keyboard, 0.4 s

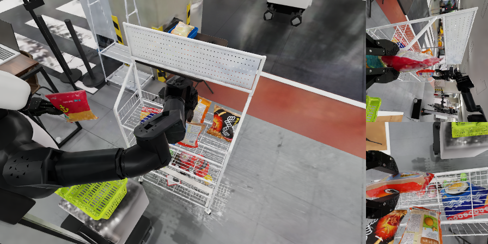R 16 812 607, 4 100 6, 49 -7 87, 46. L -598 771 691, 98 18 8, 8 3 -100, 16. Camera 1043, 0 79 62, 100 0 0

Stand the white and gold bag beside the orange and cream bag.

R> a40 f1 w33 i2 q3 l1 x5 L> x16
